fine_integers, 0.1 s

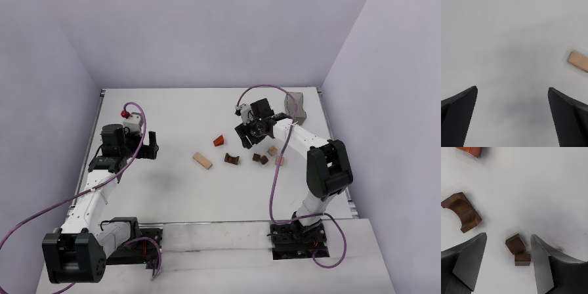R 366 -146 95, 40 32 -86, 63 -78 0, 55. L 310 263 168, 78 -25 -57, -25 -96 8, 91. Camera -166 18 952, 51 -4 -86, -4 -100 3
36589,-14581,9502,-27035,-9521,-7480,5538,31034,26316,16797,26162,-2781,13434,9080

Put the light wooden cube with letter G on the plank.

36104,-18959,10070,-27264,-9267,-7254,5620,31048,26326,16822,26158,-2776,13446,9080
